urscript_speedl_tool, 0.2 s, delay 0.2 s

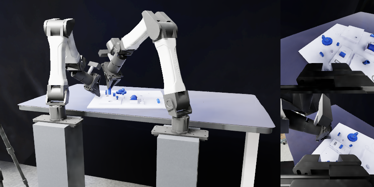R -152 254 1261, -44 70 56, 79 0 61, 13. L -233 325 1383, 63 55 55, 64 4 -77, 1. Camera 343, 0 22 98, 100 0 0

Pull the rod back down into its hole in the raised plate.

speedl(in_tool([-0.010, 0.143, 0.003, -0.20, -0.11, 0.23]), a=5) # right
rq_move(255) # right
speedl(in_tool([0.000, 0.000, 0.000, 0.00, 0.00, 0.00]), a=5) # left
rq_move(252) # left
